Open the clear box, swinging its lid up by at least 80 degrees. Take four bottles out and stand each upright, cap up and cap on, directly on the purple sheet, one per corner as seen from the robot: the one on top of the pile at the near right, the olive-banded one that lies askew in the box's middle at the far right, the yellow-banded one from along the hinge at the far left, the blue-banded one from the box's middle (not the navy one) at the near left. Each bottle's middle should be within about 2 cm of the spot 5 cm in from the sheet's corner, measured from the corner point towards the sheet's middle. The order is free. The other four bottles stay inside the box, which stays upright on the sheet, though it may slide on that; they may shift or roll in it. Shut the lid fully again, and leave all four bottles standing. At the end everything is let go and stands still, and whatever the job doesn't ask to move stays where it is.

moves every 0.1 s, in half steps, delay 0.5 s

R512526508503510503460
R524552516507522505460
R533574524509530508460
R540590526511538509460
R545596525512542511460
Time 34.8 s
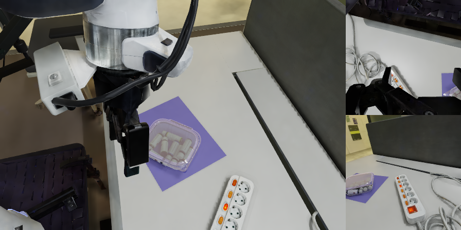C551 R478592301489594468456525586083e375515283

R541582523512540511460
R541578523513542510460
R543574526513544510468
R541560523512538508478
R542564525512540508488
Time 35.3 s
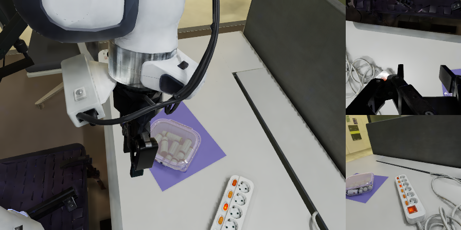C551 R482604305481594473468520593042e383513285

R546570526513544510500
R541558523511538509500
R543564523511540509500
R546568526512544511500
R538554523509538508500
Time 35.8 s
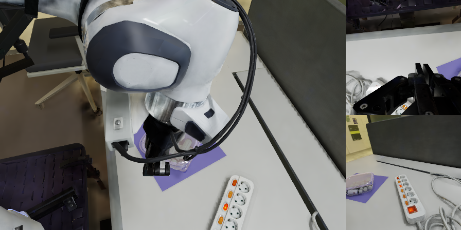C551 R487619308470594486489512599000e399512288

R539560522511542509500
R543566523512546511500
R546574526513552512500
R549580527514556514500
R550580525514556514500
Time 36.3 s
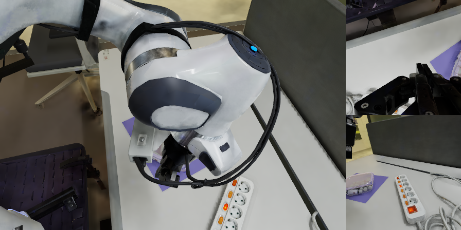C551 R493631312463593500512505599000e413513290

R549578524514556514500
R548574522514556514500
R548570522513556515500
R547566521513558515500
R545564519513558515500
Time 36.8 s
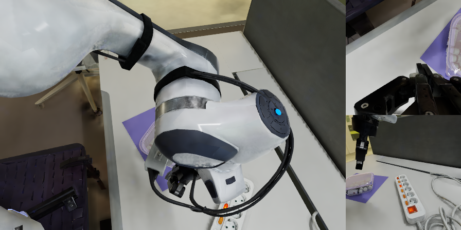C551 R498645317459589519540498592000e427517291

R542560519513556515500
R541558518513556515500
R533540511509540511500
R530536511509538511500
R529530512508536509500
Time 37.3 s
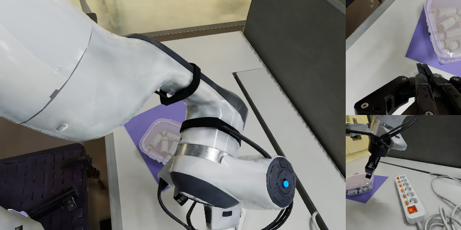C551 R504659321461582541568495573000e440523290

R527528514508536509500
R523520509505528506500
R521518509505524506500
R519514510505522506500
R518514511505524506500
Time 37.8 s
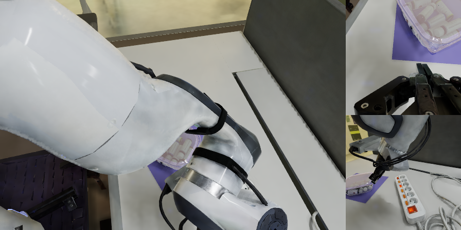C551 R508668324468576556585497553000e448528289

R516516513505524506500
R515516511505524506500
R512516511504522505500
R509510508503516503500
R507504505503512503500
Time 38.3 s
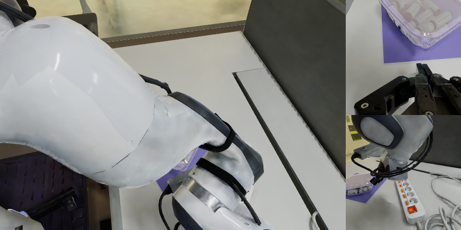C551 R510672325474573563591498540000e451530288

R505500503501508502500
R504498502501508502500
R504496502501506502500
R504496502500506500500
R504498502
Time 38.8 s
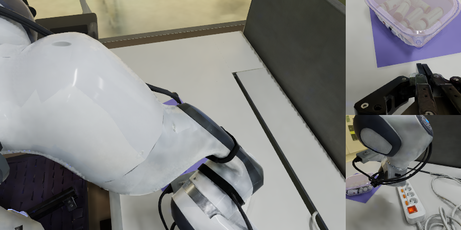C551 R511675327478571567595499532000e453532287

hold
hold
R497498500
R496498498
R497498500
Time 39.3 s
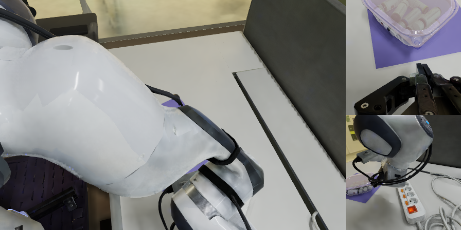C551 R512674327479571568595499530000e453532287

R497496500
R499496498
R499496498
R494524508
R489552518
R486558520
R487562524
R492558525
R495542528
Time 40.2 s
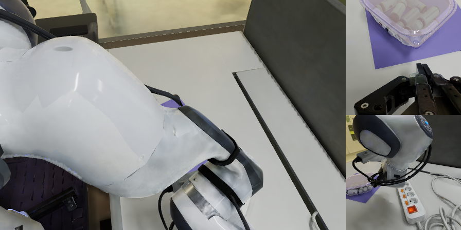C551 R512675327480571568596500529000e454533287

R498528528
R500518531
R499512533
R499510530
R497508524
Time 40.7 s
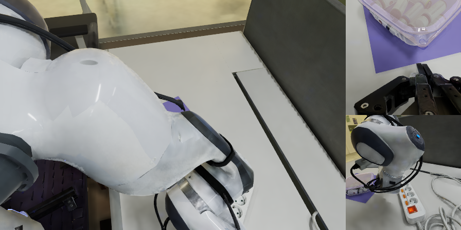C551 R509682331480571568596501527000e456535288

R497500515
R498492510
R500482506
R500470506
R495458507
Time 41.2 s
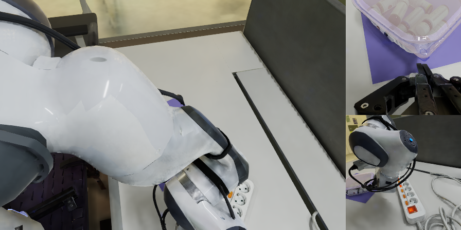C551 R508683336480571568596501528000e457536289

R492448509
R490438516
R488430523
R489418530
R489410533501496504500
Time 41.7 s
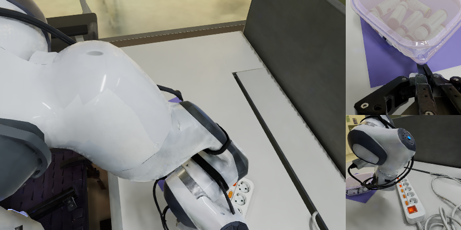C551 R509681337481571568596499528000e455534290

R494402539499482496500
R499398543496466485500
R510400555493456480500
R522402566492452475500
R535412578492450475500
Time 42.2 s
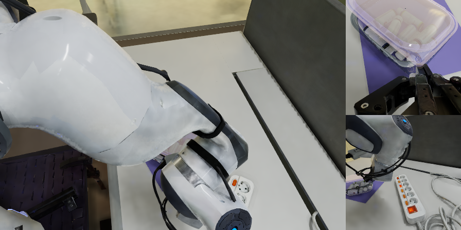C551 R510670341483571568596498526000e448529291

R541424586492448475500
R540440587492450475500
R538456585493450477500
R529474562494462484500
R527488553493460482500
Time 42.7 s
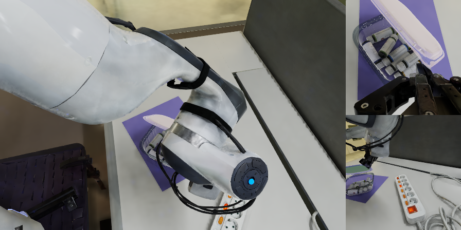C551 R514652351480577561587485547000e440523294

R529498546493456480500
R526506540492450475500
R523510536492446472500
R520514527493444470500
R519514523493444467500
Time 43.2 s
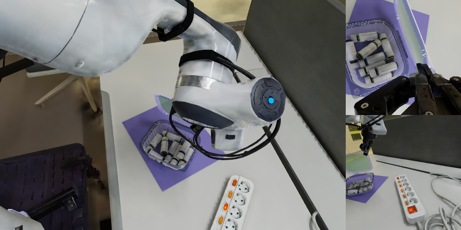C551 R519642366479582553570474567000e438522298

R510518502491444468500
R500522487491446468500
R489528475488446468500
R480534467486446468500
R472538466484446466500
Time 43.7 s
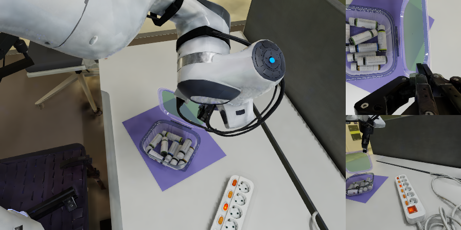C551 R521640372481588543543468584000e438523301

R466538469484446466500
R463538469484446466531
R463538469484446466531
R464538467484446466528
R464540467483446465519
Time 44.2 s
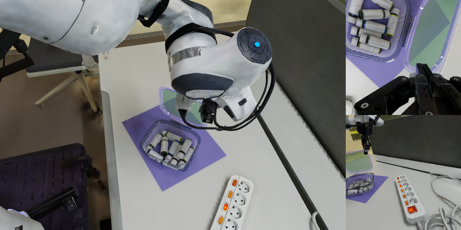C551 R520645370487593533511468594000e436523302

R464538467485446463510
R464538470485446463500
R464536470484446466500
R464534470484446466500
R464532470486446468500
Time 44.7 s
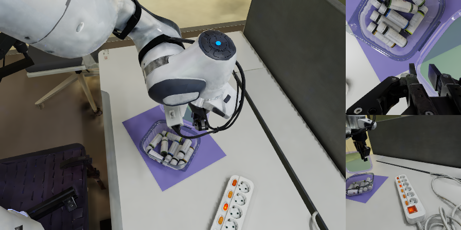C551 R515652366499597523478477595030e432521303

R466530469487444469500
R467526467491444471500
R473520468491446474500
R480514473493456480500
R483510477494456484500
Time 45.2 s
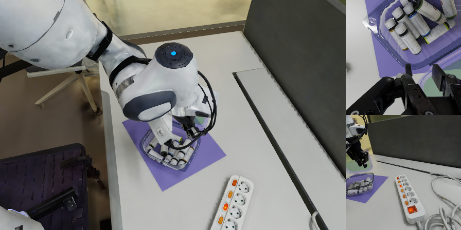C551 R509660362514597518449492586031e430520303

R487506482496458485500
R490506482498458486500
R496506485498466488500
R498512491497466487500
R502518499496464485500
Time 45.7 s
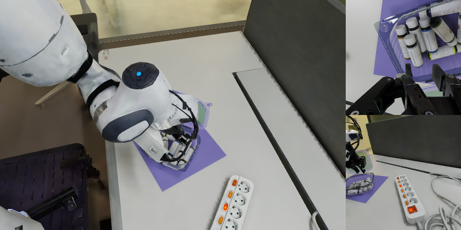C551 R503664358524595520429503570031e429519303

R501524504497460484500
R503524503498468488500
R506522500498478494500
R508518501497484497500
R510512502497488497500
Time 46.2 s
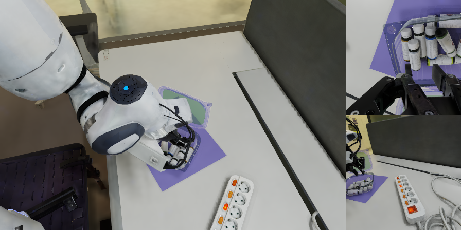C551 R502664355528593524418510556031e431519299

R510510505497488497500
R510510505497490497500
R508510504499492498500
R508508506
R508506506
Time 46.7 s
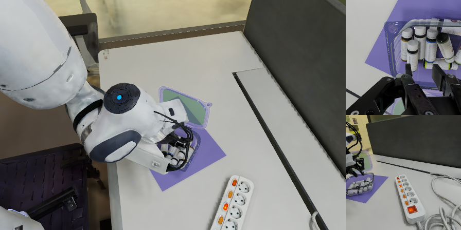C551 R501666355529592527414514549031e434521299

R507502505
R504500505
hold
hold
hold
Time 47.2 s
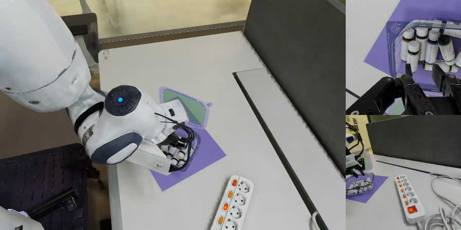C551 R502667355529592527412515544031e435521299

hold
hold
hold
hold
hold
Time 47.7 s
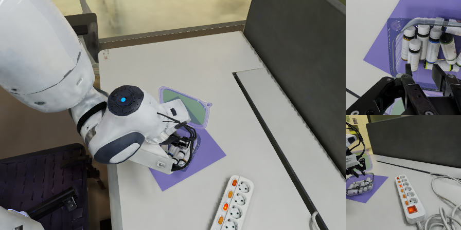C551 R502668356529592527411515544031e436522300

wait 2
R508526504
R516546510498502501500
R521562516
R524568522
R524566522
R523558517
R520548514
R518538511
R516532510
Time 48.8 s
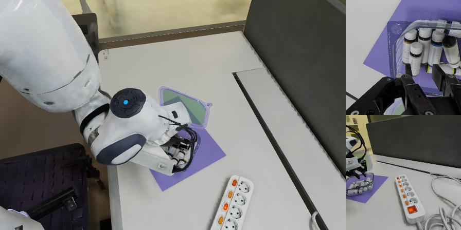C551 R504673357529592526412515545031e440525303

R515528508
R513528510
R512528508
R509524508
R508520506
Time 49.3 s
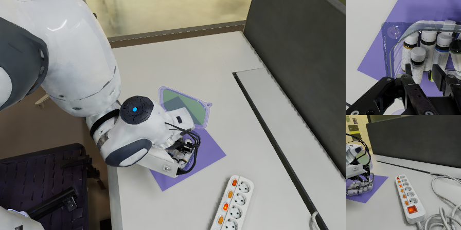C551 R506680359529592527412514545031e447531307

R508514504
R507510502
R506508500
R504508502
R504508502
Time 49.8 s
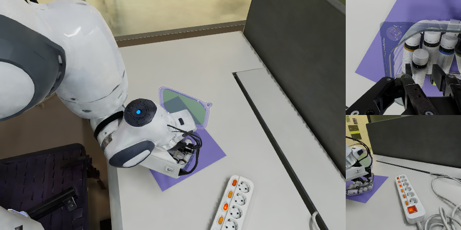C551 R507683360529592527412514545031e449533308

R501506502
R501504502
hold
hold
hold
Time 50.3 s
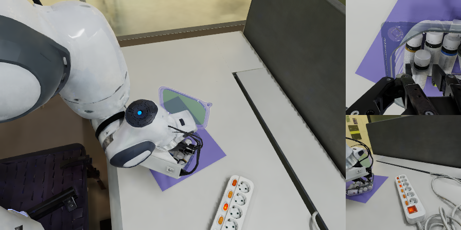C551 R508684360529592526412515545031e450534309

hold
R498498501500500503469
R497498500500500503469
R497498500500500503472
R497498500500500503477
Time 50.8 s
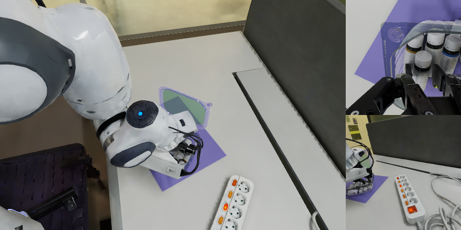C551 R508685360529592526412515545031e450535309

R497476500500500500477
R499454498500500500477
R494424492501504504490
R486398483499510508490
R476396468499524517490
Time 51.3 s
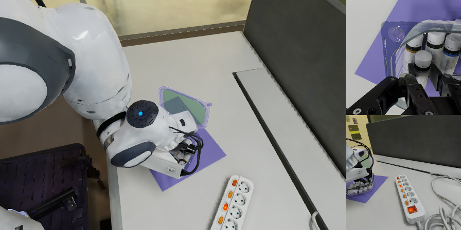C551 R508685360529592526412515545023e450534309

R464402454497538524490
R456418448496546529490
R452430446496550529490
R455442447498552528490
R456450445499554530490
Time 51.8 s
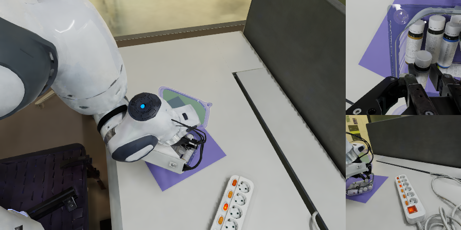C551 R510676362527592527413512547023e445529305

R459458448500554531490
R461462451502552530490
R467468455503552531490
R468472459504552533490
R472476464506550535490
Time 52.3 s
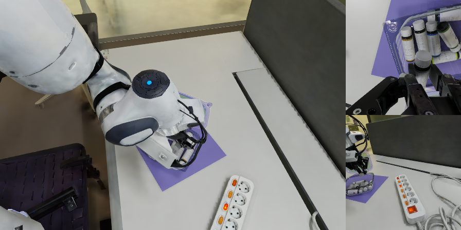C551 R505664355517596521428498570023e431520299

R477478467507550533490
R481482471508550535490
R484484472510550536490
R485488473510548536490
R488490473510548536490
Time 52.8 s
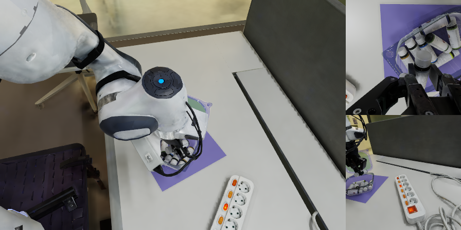C551 R499661348503598521454483587023e424516297

R489492475510548539490
R489494478511548541490
R492498481511548541490
R493502482512548542490
R494504484512548542490
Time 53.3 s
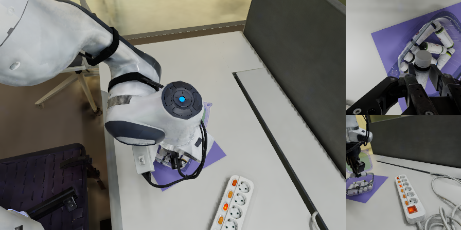C551 R496660344489595528484470594023e424516295

R496506485512548542490
R496504485512546542490
R495504488513546544490
R495502488513546544490
R497500490516546544490
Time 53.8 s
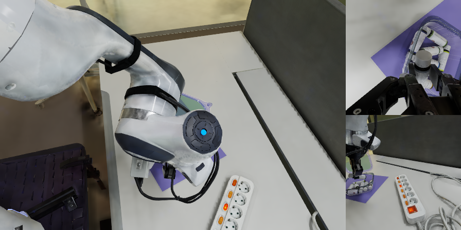C551 R494659340478589540517463591023e427517292

R497500490516546544490
R497498490516546544490
R498502491516546544490
R498502494518546543490
R499510496518546543490
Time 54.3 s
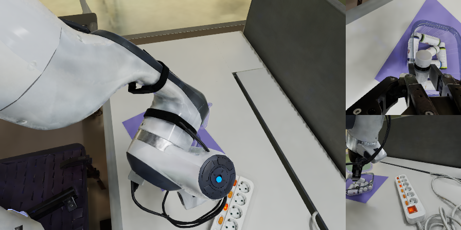C551 R492660338471578555548462579023e433519289

R499514496519546544490
R497526497518546545490
R497534497518546545490
R497544497516544547490
R497552497516544547490
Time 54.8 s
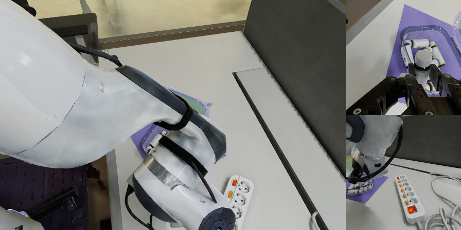C551 R492660337472564571575467558023e439522284

R497556497515540545490
R500554497512536542490
R502546499511530538490
R503532497509524529490
R503526497505516522490
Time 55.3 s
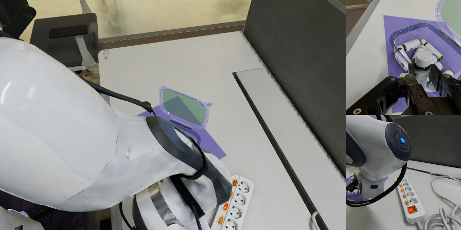C551 R492667338481551584593481533023e447528279

R502520496504510517490
R502518496503506513490
R500518494502504512490
R499520496502504512490
R498522494501504510490
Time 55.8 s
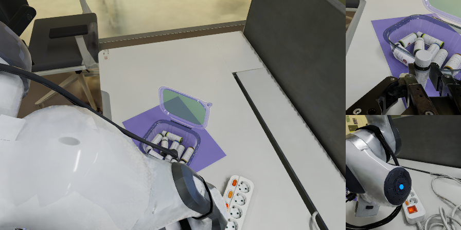C551 R492676338488544589599495516023e455535275

R496518493501504510490
R496514493499504508490
R496510493499504508490
R496508493499502508490
R495506491498502507490
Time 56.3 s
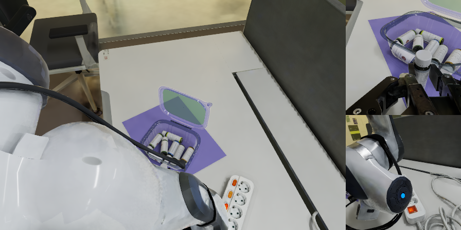C551 R492678338488542590599496515023e458538274

R495506491498502507490
R495506494498502507490
R495504497500502506490
R494502500
R496500501
hold
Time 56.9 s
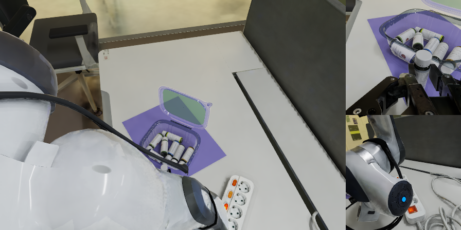C551 R492680338488542590599497514023e459539273

hold
hold
hold
hold
hold
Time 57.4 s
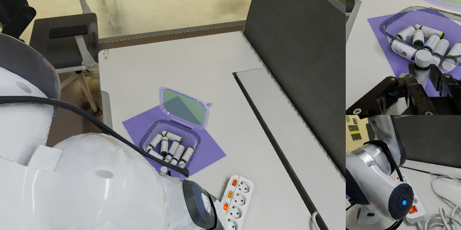C551 R492681337488542590599500513023e460540273

R500498500500498500516
R500496500500500500516
R500496500500500500516
R500498497500500500509
R503480485
R505464469
R505436454499496496500
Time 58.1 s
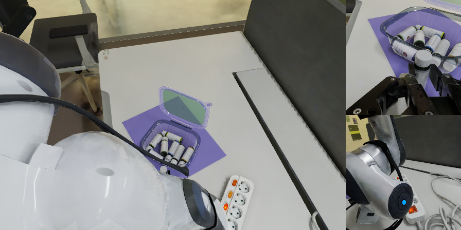C551 R492680338488542590599500513029e459539273

R506414442497494490500
R504410446493486477500
R495414454490480467500
R487430469489472462500
R480444480489466457500
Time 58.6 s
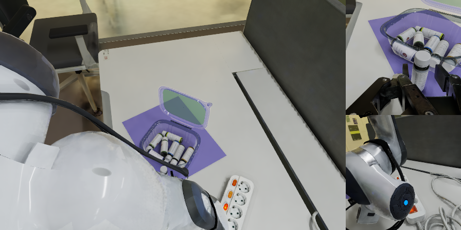C551 R492678335488541590599500514039e457537274

R478460490489460457500
R478470495492456457500
R478480505494454458500
R481486508494454458500
R486490512494454458500
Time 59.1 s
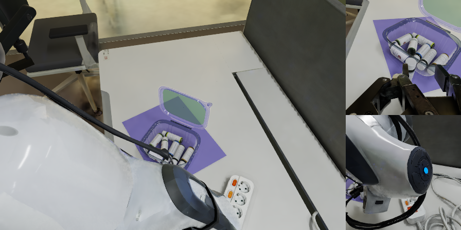C551 R496664328485547587596485525039e448529275

R492494512494454458500
R496498514492454457500
R500502513491452455500
R502506514491452455500
R503508516491454455500
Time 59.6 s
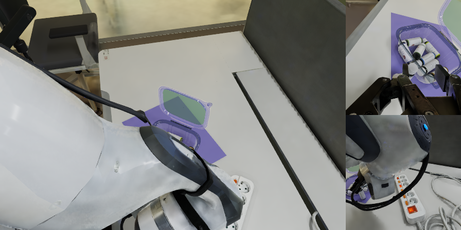C551 R492660329474554580580466549039e442524279

R501510517492454454500
R501510517492454454500
R501510517492452454500
R500510518491452455500
R500512518491452455500
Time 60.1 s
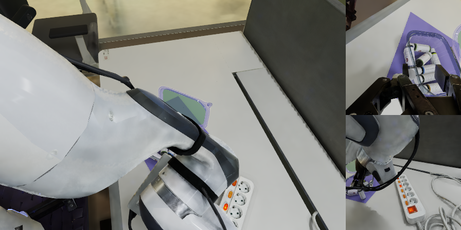C551 R491659332466563570555453569039e439522283

R497512518491452455500
R496512517491452455500
R493512516491452455500
R493512516491452455491
R493510516492450457491
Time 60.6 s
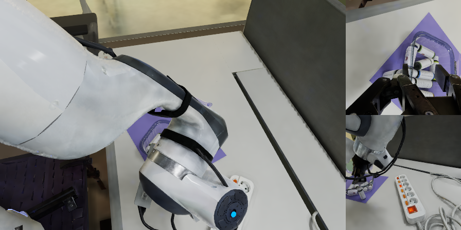C551 R491660337464573558522447582039e436521287

R494510518492450457493
R496510517492448457500
R496510517492448457500
R497510518492448460500
R497508518492448460500
